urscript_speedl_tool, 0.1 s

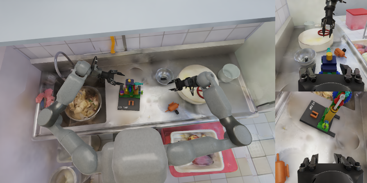R 233 1046 413, -57 81 14, -27 -35 90, 45. L -118 941 430, 86 51 -2, -4 2 -100, 68. Camera 1285, -1 94 34, 100 2 0

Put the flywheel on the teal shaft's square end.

speedl(in_tool([-0.235, -0.098, -0.054, 0.25, -0.55, -0.21]), a=5) # right
rq_move(123) # right
speedl(in_tool([-0.006, -0.001, -0.003, 0.00, 0.00, 0.00]), a=5) # left
rq_move(60) # left
